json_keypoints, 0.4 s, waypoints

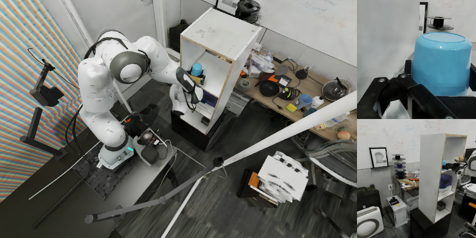R 641 -66 44, 94 33 0, 33 -94 0, 69. Camera -24 -474 849, 35 30 -89, 65 -76 0
{"arm": {"points": [528.0, -105.7, 43.7, 626.4, -23.9, 43.4, 655.9, -107.8, 43.7]}}

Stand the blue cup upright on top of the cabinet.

{"arm": {"points": [493.0, -116.4, 77.5, 598.3, -53.9, 75.6, 614.3, -99.7, 79.6]}}
